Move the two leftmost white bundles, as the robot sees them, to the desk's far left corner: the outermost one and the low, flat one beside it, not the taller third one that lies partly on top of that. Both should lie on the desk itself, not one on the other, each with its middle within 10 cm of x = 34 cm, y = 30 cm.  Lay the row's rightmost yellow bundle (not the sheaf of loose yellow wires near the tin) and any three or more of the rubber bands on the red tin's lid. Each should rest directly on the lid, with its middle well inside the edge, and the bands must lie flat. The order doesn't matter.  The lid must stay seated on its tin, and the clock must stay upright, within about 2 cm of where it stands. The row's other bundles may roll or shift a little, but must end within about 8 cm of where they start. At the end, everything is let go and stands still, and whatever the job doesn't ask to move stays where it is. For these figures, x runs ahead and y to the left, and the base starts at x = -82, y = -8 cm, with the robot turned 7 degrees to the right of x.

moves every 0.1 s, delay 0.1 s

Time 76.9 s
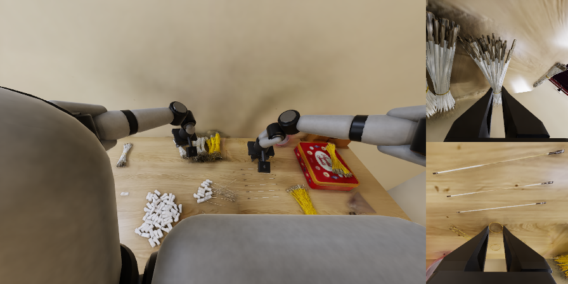C546 R549638355502599512400501507027e598543295 L457631371450586509422460453014e435546300

R493500501500499502495 L490495497497497515500e518491511
R493501499500500502495 L483496496499499509500e509484505
R493501499500500501495 L482495497500499504500
R493501500500500501505 L485495500
R494495500 L488499497
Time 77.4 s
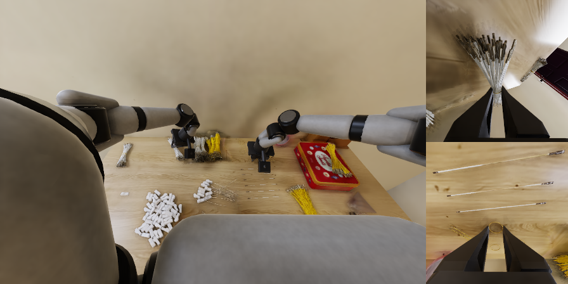C546 R549638355502599512400501506026e598543295 L451630369436577505431446452014e440543302

R493491500 L493501497e502489500
R495489501 L493500497e503487500
R496489501 L493497500
R499488502 L495496502
R500488501 L494499499
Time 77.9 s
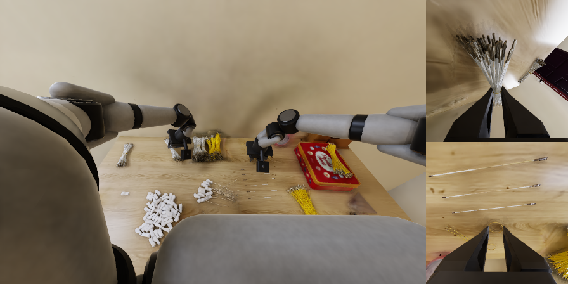C546 R546637354499599511400499506026e598542295 L448630368436577505431446452014e440539302

R501488501 L493500498
R502490501 L494500498e503491500
R502493501 L497500498e504492501
R501495501 L498498501
R501495501 L501498502
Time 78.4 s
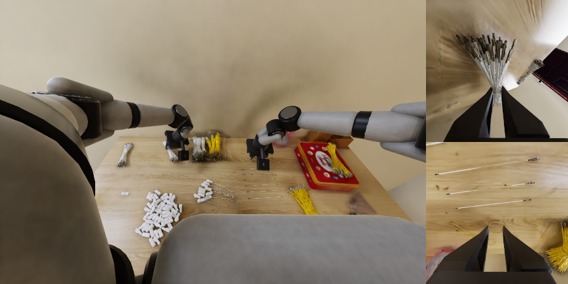C546 R546634355499599511400499507026e598541294 L445631367436577504431445452014e440538301

R501496501 L501499501
R501496501
R501498500
hold
hold
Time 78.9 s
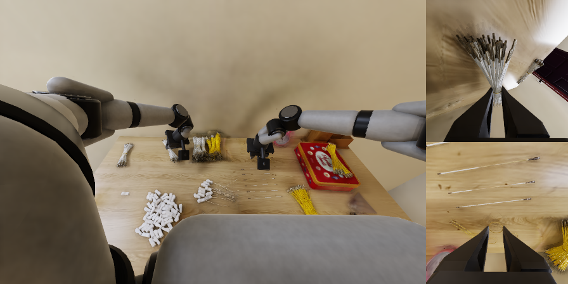C546 R546634355500599511400499507026e598540294 L446630367436577504431446452014e440537301

hold
R512490501 L491498501500502496500
R525482501500501500500 L482497501501505492500
R533476504 L473494499501505492500
R522483505 L477494498501503496500
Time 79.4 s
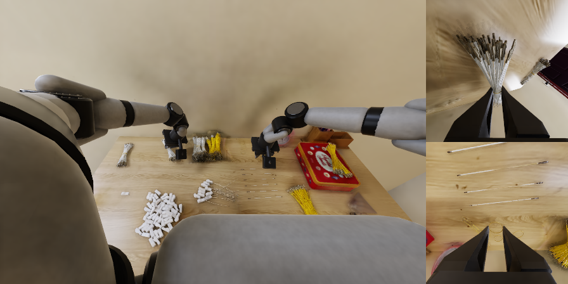C546 R553630354502599511400501507026e600537292 L442630368443582508426452453014e438536300

R520486503501501502500 L483496499500504495500
R524487501 L486498500500507492500
R535484504501502501500 L477496500501506492500
R526488505 L479496498500503496500
R527493505 L482497498500503495500
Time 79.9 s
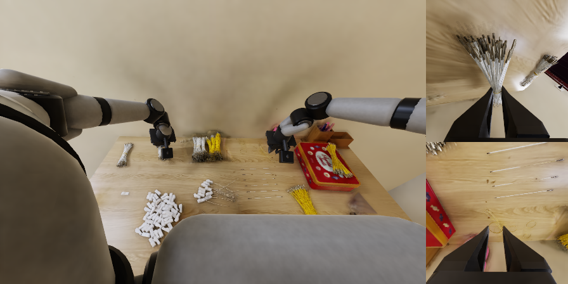C546 R565623355500599511400499509026e605531287 L433629368453588513417462458014e432532295

R531495503500501501500 L482499499501506492500
R539494505 L474499498501506492500
R531497503 L475499496499502496500
R527500502500502500500 L481501496499503495500
R529501502 L484504497500506493500
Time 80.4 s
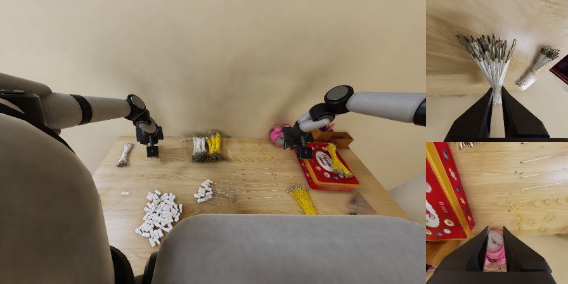C546 R580620357501599512401500510026e607529284 L424628370465592518411473463014e428531291

R538500503500502500500 L479504496500505492500
R530503499 L478503494499502496500
R528505499 L483506495499503495500
R528505501500501501500 L487511496499505493500
R531505500 L487512495499505493500
